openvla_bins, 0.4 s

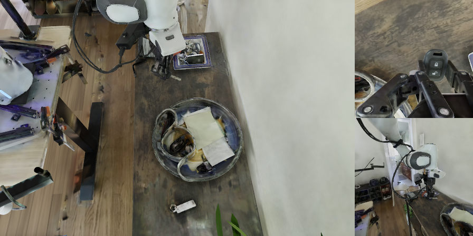R -42 -152 754, 0 46 89, 35 -83 43, 33. Camera 700, 0 -45 -89

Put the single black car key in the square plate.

157 92 136 124 84 36 1
